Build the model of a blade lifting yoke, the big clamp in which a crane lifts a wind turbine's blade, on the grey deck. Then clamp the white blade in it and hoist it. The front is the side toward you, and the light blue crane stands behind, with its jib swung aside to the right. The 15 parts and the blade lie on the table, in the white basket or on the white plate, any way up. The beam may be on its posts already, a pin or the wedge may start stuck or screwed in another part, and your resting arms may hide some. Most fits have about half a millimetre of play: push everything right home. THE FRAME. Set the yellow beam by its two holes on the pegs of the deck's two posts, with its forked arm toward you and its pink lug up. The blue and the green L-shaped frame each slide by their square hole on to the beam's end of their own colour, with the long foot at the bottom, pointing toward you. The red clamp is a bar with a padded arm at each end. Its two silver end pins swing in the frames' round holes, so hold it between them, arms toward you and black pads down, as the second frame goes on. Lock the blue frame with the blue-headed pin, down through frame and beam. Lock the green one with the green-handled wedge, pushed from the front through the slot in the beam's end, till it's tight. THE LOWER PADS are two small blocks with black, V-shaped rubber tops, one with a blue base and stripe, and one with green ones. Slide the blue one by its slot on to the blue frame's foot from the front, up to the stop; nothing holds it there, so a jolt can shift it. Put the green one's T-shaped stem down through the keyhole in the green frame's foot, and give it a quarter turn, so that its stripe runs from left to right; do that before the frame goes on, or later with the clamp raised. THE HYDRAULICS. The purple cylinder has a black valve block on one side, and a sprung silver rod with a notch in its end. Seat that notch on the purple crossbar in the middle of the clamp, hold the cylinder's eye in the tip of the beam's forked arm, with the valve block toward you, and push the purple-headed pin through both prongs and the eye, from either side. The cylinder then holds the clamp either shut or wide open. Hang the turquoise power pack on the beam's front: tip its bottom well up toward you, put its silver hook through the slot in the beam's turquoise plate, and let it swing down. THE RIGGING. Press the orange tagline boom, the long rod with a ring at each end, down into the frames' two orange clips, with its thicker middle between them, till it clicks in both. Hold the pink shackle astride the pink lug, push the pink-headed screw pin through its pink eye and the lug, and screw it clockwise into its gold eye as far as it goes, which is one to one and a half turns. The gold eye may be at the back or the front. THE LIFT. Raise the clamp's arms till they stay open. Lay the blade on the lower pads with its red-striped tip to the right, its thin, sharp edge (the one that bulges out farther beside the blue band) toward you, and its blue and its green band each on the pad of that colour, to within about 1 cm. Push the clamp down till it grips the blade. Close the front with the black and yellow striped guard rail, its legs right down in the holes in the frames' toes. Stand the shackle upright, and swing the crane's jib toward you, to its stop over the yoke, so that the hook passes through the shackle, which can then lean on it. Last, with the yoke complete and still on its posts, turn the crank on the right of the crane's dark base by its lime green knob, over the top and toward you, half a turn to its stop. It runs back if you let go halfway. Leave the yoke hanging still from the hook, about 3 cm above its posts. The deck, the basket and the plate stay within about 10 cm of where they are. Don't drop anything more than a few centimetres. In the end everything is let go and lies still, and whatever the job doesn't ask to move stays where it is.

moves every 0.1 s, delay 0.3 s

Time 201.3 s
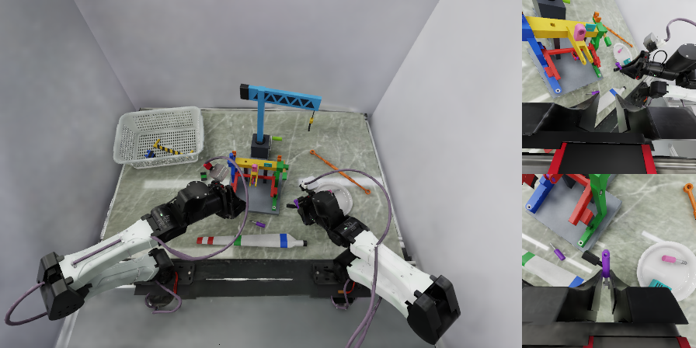C560 R543717338459561567586503550014 L494687331573540556568446450034

R457459500523480512490 L498501498
R456458500524480513490 L498501498
R454457501524480513490 L498501499
R454458501523480513490 L498501499
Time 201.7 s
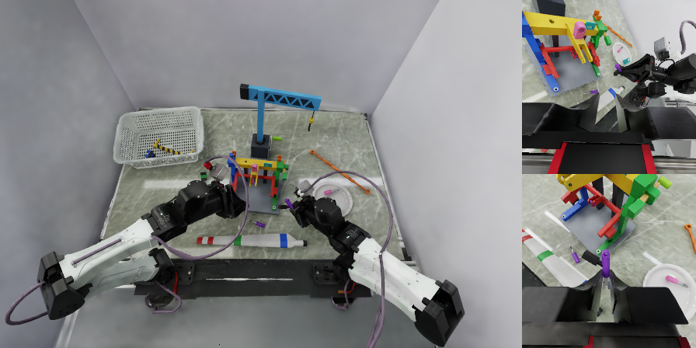C560 R534711336442546567576499565014 L495688331573541555568445452034

R465466501518484510490
R467466501517485510490
R469467500516486510490
R470467500516487510490
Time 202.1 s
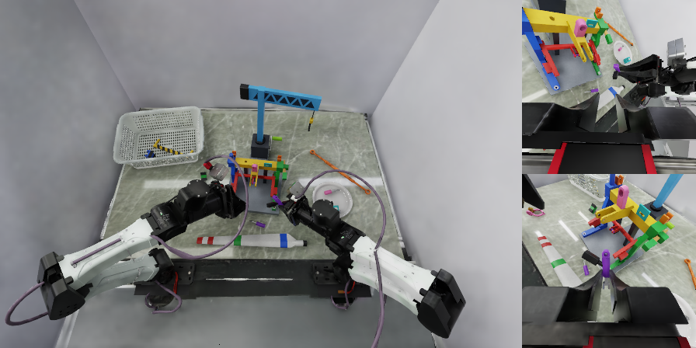C560 R523704337428531562563492577014 L494688330572542555568444453034

R472469499514488509490
R475469498513489509490 L500498500
R477469498513490509490
R480470498511491509490
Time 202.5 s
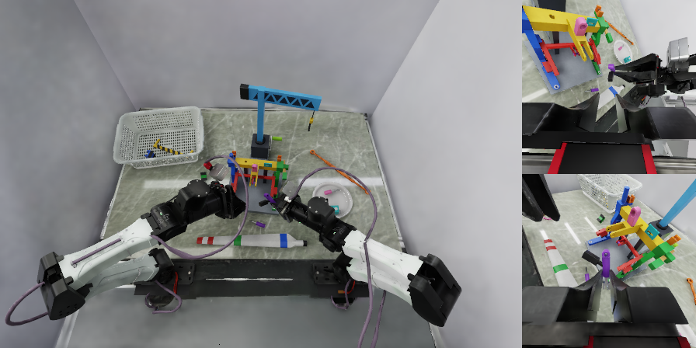C560 R516702339421524557555487582014 L494688330572543554568444453034

R481471499511492508490
R482470499510492508490
R484471500510493508490
R485471500509493508490
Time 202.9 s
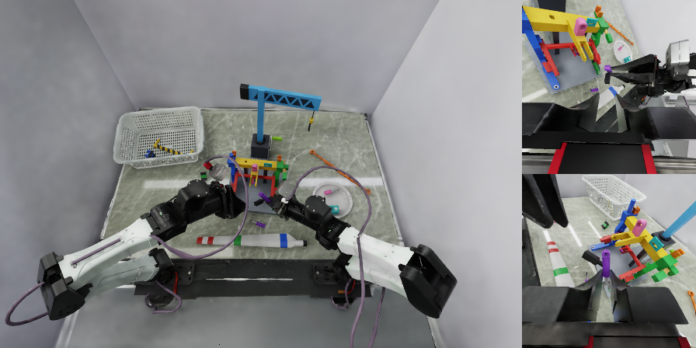C560 R512701339417519553550484585014 L494688330572543554568444453034

R485470501509494508490
R487471500508495508490
R489471501508497507490
R491470500507497507490
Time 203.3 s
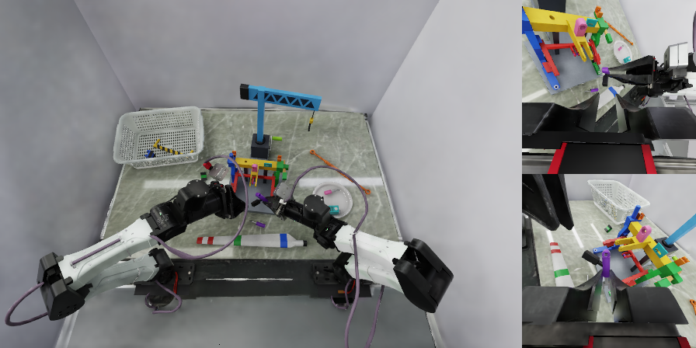C560 R509701339414517549546482587014 L494688330572542554568444453035

R491471500507498507490
R492472501506498507490
R492472500506498507490
R493474501506498506490
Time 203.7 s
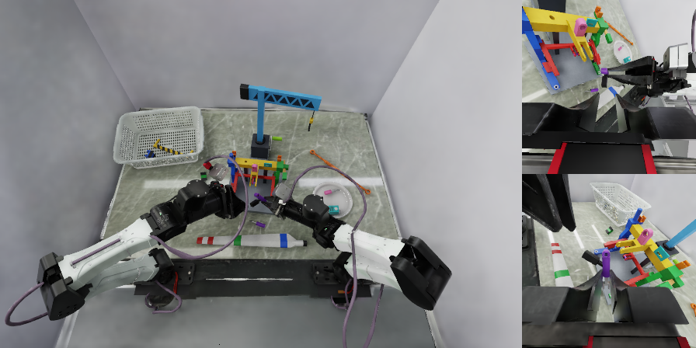C560 R509701339414516548545481587014 L494688330572542554568444453035

R495481500504498505490
R497489498503499503490
R499496498
hold
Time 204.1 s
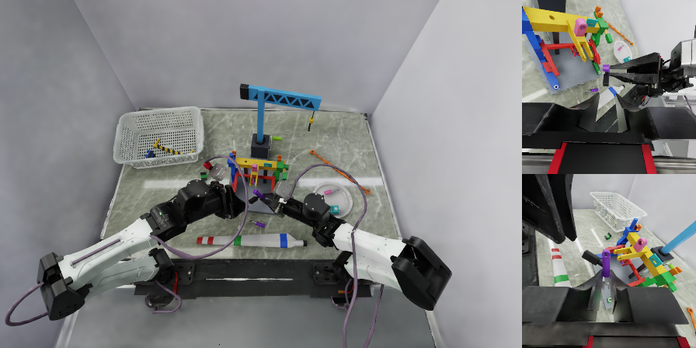C560 R507696340413510548545479587014 L494688330572542554568444453035

R501503500
R501504500
R501504500
R501504500
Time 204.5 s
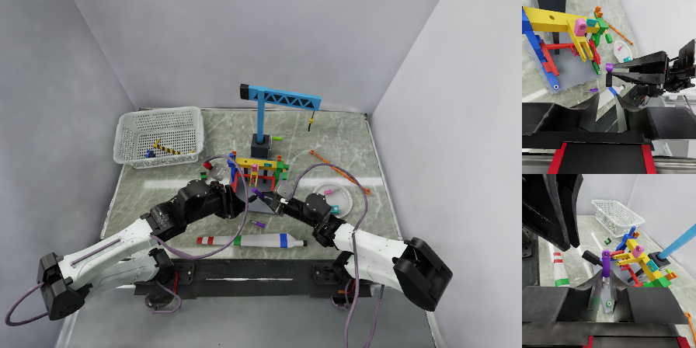C560 R506693340412507547545478587014 L494688330572542554568444453035

R501504500
R501504500
R501504500
R501504500
R501503500
R501503500
R501504500
R500504500
R500503500
R500503500
R500503500 L503499503501501499500
R500503500 L505499505
R500503500 L508499507502501499500
R501503500 L510501508
R501502500 L511501509503501500500
L511501509503501500500
R501502500 L511501509503501500500
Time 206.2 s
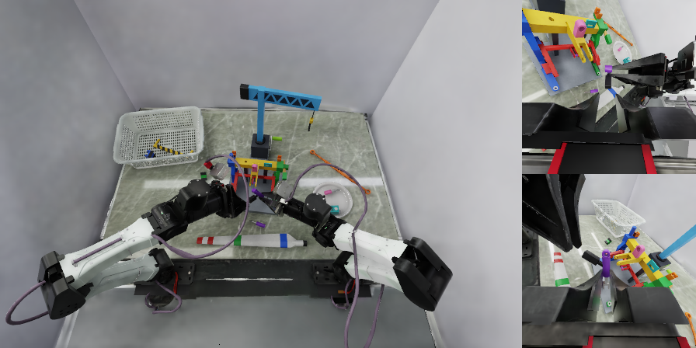C560 R506693340412507547544478587014 L495688331573542555568444453035

L510501508
L508501507
L508501506
L508501507
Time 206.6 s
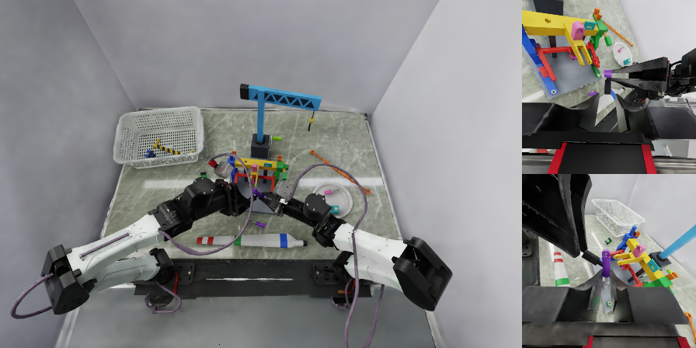C560 R506694340412507547544478587014 L497689333573542554568444453035

L508502507
L507502506
L507502505
L505500504
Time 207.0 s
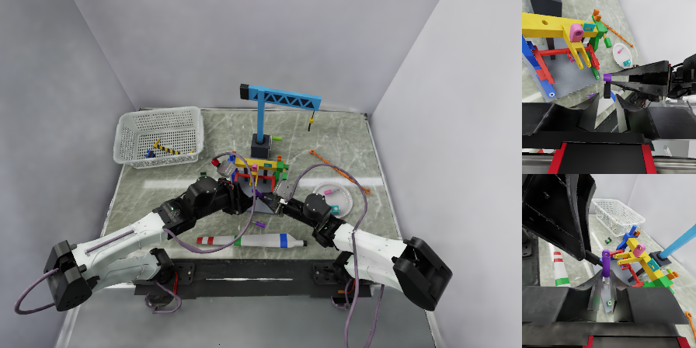C560 R506694340412508547544478587014 L499690334573542555568444453035

L504500504
L503500503
L502500502
L502501502
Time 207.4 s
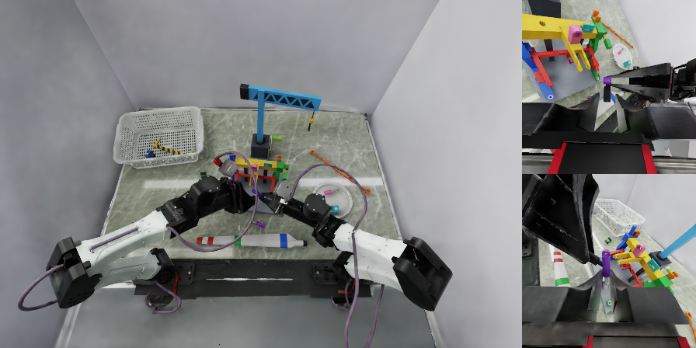C560 R506694340412508547544478587014 L500691335573541555568444452035

L502501502
L502501502
hold
hold
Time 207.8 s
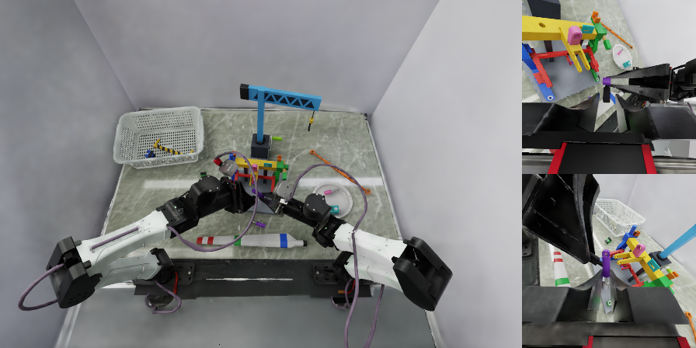C560 R506694340412508547544478587014 L501690336573541555568444452035

hold
L500500500500500500465
L500500500499500500465
L500500499499500500479
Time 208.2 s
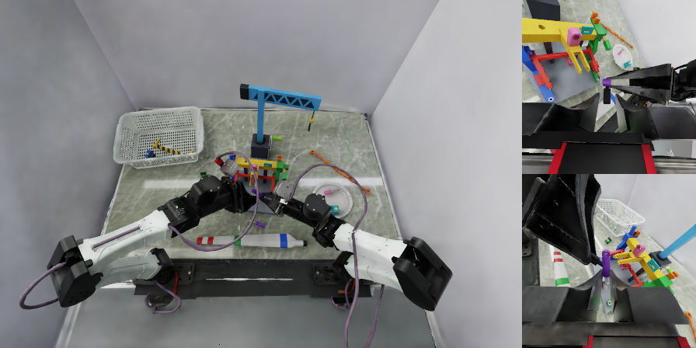C560 R506694340412508547544478587014 L501691336573541555568445451035

L500500499499501500488
L500500499499501500488
L500500499499501500488
hold
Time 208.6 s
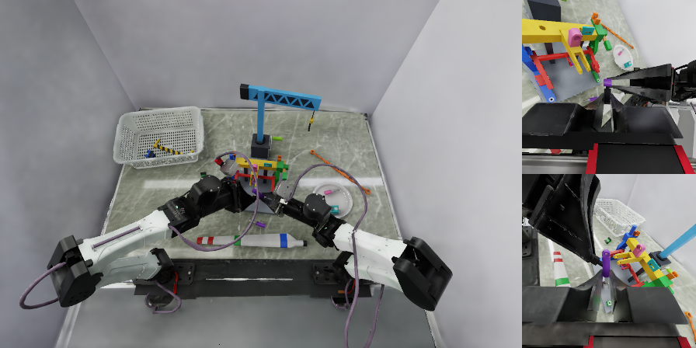C560 R506694340412508547545478587014 L501691336573541555568446451013

hold
hold
hold
hold
L501500498
L501500498
L501500498
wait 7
R499501499500500500515
R499501499500500500515
R499501499500500500514
L498501502
L497502504501497501490
L496502505501496501490
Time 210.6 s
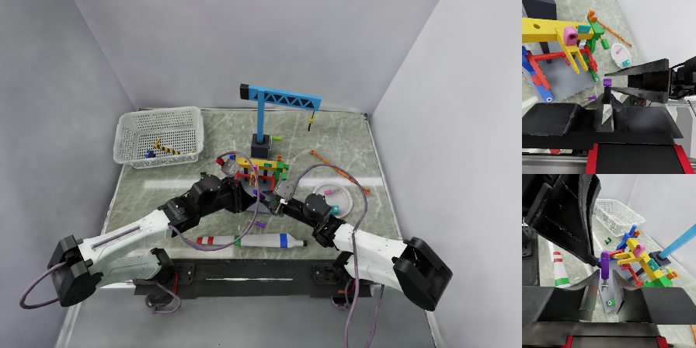C560 R506694340412507547545478587027 L502690335575541553566445449013

L497502504501496501490
L497502504501497501490
L497502503
L498502502
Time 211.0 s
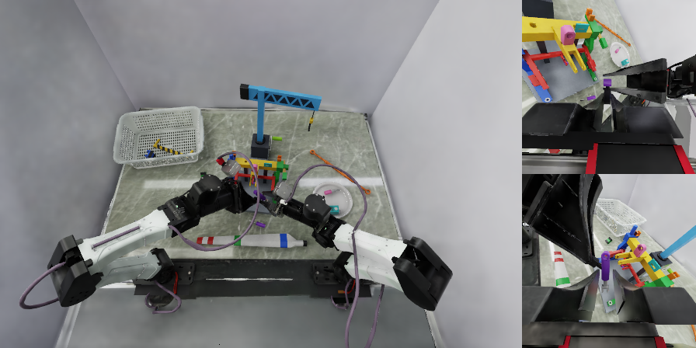C560 R506694339412508547544478587028 L502690335575541552566444449013

L498502501
L499502500
hold
hold
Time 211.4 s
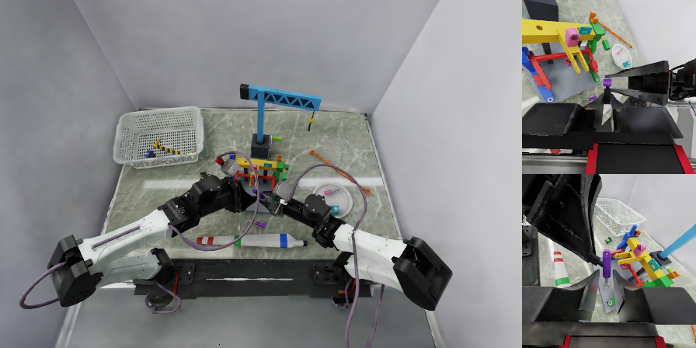C560 R506694339412508547544478587028 L501690336573541554567445450013

hold
hold
hold
hold
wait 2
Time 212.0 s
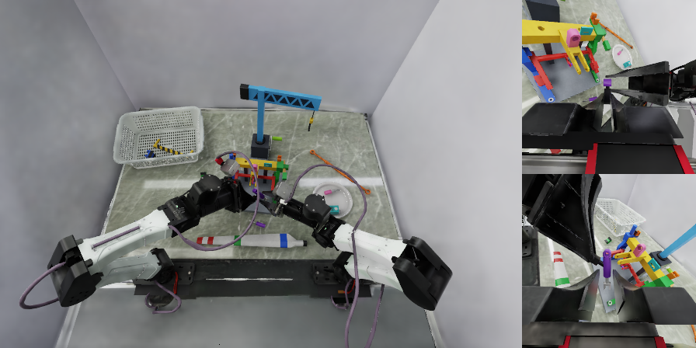C560 R506694339412508547545478587028 L501690336573541555568445451013

hold
hold
hold
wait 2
L495498502503499501490
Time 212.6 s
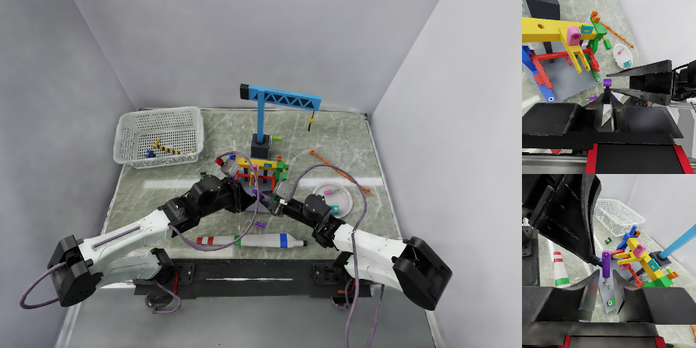C560 R506694339412507547545478587028 L501691336573541555568445451013

L489496505506498503490
L483494507510497505490
L479492508513497507490
L474495509515496509490
L471497510515495510490
R503502498499499499500 L464501512518493513490
R505504496498499498500 L460503513520491514490
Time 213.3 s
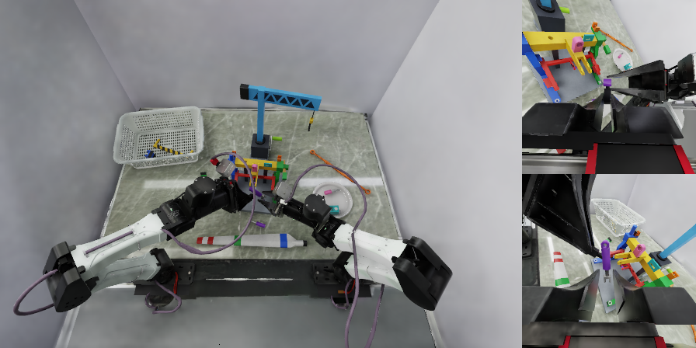C560 R506694339412507547545478587028 L498687336572536559568450447013

R512505492498499498500 L456510513521490516490
R517505489497499497500 L455514513522489516490
R523506486497498497500 L458519514521490516490
R526508486496498496500 L461521513520490515490
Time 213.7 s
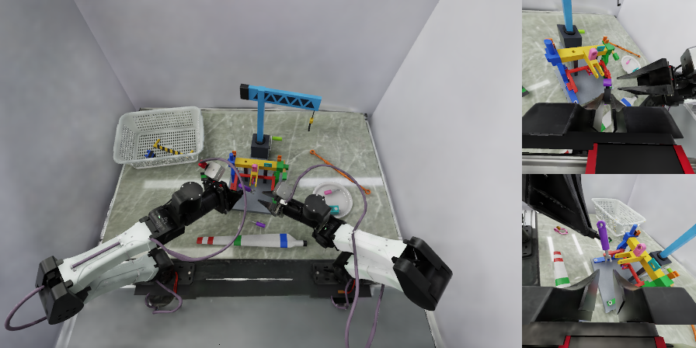C560 R507694339412508547545478587028 L489685338567529568574464443013

R525515487492498492500 L468519513517491513490
R521519487488498489500 L474515511515492511490
R515524489484498485500 L482509511511494508490
R511524492482498483500 L486505509508495507490
